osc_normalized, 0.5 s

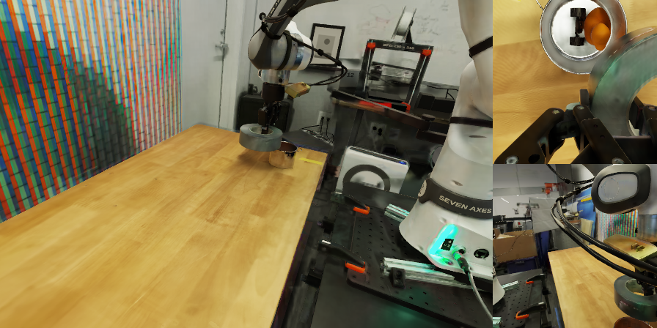R 505 -264 112, 0 1 -100, 7 100 1, 36. Camera 200 637 435, 34 -83 -43, -90 -42 10

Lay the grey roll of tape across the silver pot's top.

[-0.119, -0.139, -0.001, 0.000, 0.000, 0.000, 1.00]
